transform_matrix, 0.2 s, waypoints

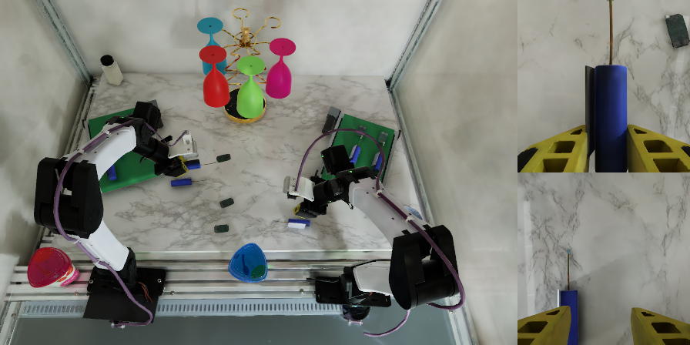R 221 -149 88, 10 55 -83, 99 -6 9, 40. L 316 187 95, 11 -52 -85, -98 -22 1, 22. Camera -175 -30 946, 49 0 -87, 4 -100 3
right matrix: -0.002 0.995 0.103 0.221 0.834 -0.056 0.548 -0.149 0.551 0.087 -0.830 0.088; gripper: 0.040
left matrix: 0.191 -0.976 0.105 0.316 -0.826 -0.217 -0.520 0.187 0.530 0.012 -0.848 0.095; gripper: 0.022

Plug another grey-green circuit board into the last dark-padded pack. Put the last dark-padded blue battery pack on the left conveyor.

right matrix: 0.011 1.000 0.000 0.188 0.869 -0.010 0.494 -0.174 0.494 -0.005 -0.869 0.060
left matrix: 0.409 -0.877 0.252 0.325 -0.746 -0.481 -0.462 0.210 0.526 0.001 -0.851 0.099; gripper: 0.000
